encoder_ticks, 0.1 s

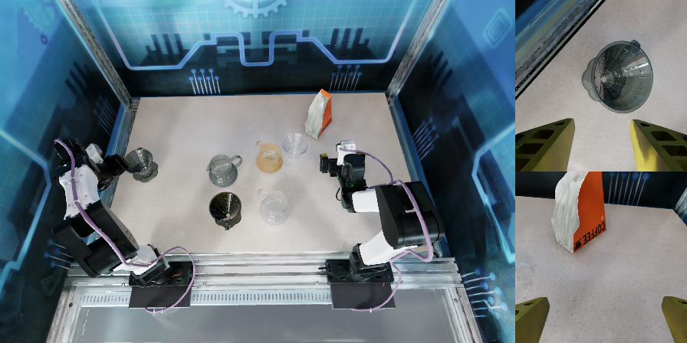R joints 6 89 21 44 9 -3, 381 -289 88, 91 -5 -41, -1 -99 11, 93. L joints 36 81 58 -40 20 -12, 303 454 146, 54 -2 -84, 56 -74 38, 47. Camera -157 -12 941, 49 2 -87, -1 -100 -2
2116,3059,2285,2544,2151,2011,93,2460,2968,2711,1595,2275,1916,47

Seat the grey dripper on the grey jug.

2116,3059,2285,2544,2151,2011,93,2482,3000,2756,1547,2298,1935,47
